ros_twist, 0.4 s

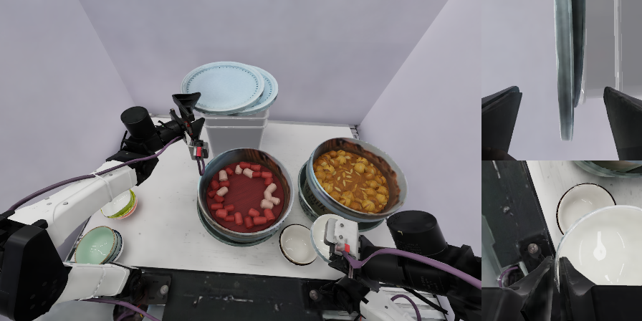R 59 -209 234, 24 60 -76, 94 -35 2, 3. L 442 129 333, 63 -78 -1, -2 0 -100, 84. Camera -12 0 711, 58 1 -81, 3 -100 1

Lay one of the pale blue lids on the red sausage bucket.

right_twist: {linear: {x: 0.000, y: 0.000, z: 0.000}, angular: {x: -0.01, y: 0.00, z: 0.00}}
right_gripper: {position: 0.000}
left_twist: {linear: {x: 0.000, y: 0.001, z: -0.003}, angular: {x: 0.00, y: 0.00, z: -0.01}}
left_gripper: {position: 0.085}
